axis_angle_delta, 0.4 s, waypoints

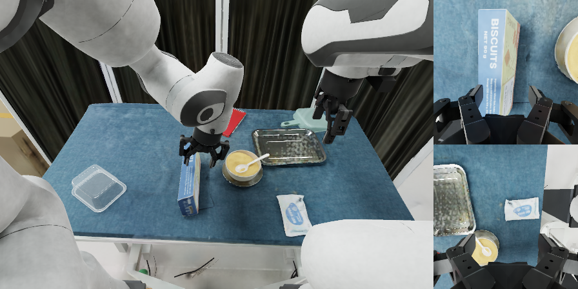R 329 -254 293, -2 0 -100, -100 1 2, 85. L 354 47 126, -1 20 -98, 7 -98 -20, 63. Camera -129 4 686, 71 -1 -71, 1 -100 2

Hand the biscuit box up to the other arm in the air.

left position: 0.3 2.7 -0.7; rotation: -1.00 -0.05 0.00 11.6; gripper: 7.6
